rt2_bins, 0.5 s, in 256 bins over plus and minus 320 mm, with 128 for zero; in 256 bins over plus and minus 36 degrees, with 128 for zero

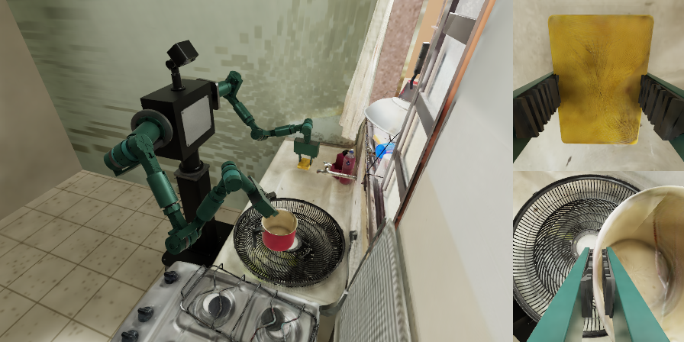R 507 -266 244, 44 36 -82, 63 -78 0, 8. L 513 435 61, 2 17 -99, 99 -12 0, 64. Camera 702 -1007 962, -28 78 -56, 94 34 0

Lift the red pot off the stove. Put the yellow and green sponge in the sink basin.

0 110 179 119 128 129 163 255 134 97 126 128 127 28 54
